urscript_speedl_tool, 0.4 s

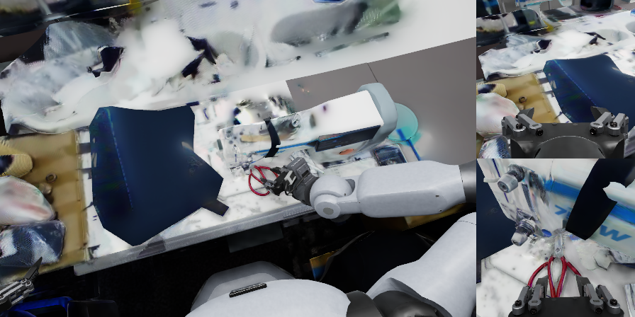R 91 918 308, -41 79 46, 74 0 67, 45. L -481 709 46, 7 57 82, 99 3 -10, 90. Camera 966, 0 93 37, 100 0 0

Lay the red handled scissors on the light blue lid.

speedl(in_tool([0.006, -0.012, 0.028, 0.00, 0.00, 0.01]), a=5) # right
rq_move(130) # right
speedl(in_tool([0.000, 0.000, 0.000, 0.00, 0.00, 0.00]), a=5) # left
rq_move(0) # left
